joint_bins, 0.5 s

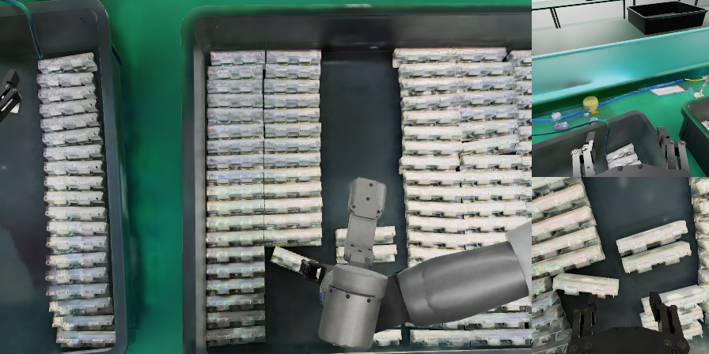R joints 71 32 -115 -126 142 -30 -77, 234 -83 86, 20 -4 -98, -25 -97 -1, 62. L joints 14 28 -29 -125 -30 46 -25, 464 339 325, 92 -25 -29, -26 -97 1, 72. Camera 177 20 1046, 20 -1 -98, -4 -100 0

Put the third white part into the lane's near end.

119 104 140 144 135 106 118 225 128 128 128 128 128 128 128 255
